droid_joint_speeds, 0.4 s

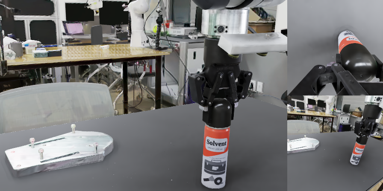R joints -1 -15 0 -163 1 148 -2, 360 -6 160, 0 0 -100, 0 100 0, 52. Camera -153 378 375, 89 -37 -26, -38 -92 0

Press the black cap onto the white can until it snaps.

[0.00, -0.01, 0.00, 0.00, 0.00, -0.01, 0.00, 0.87]
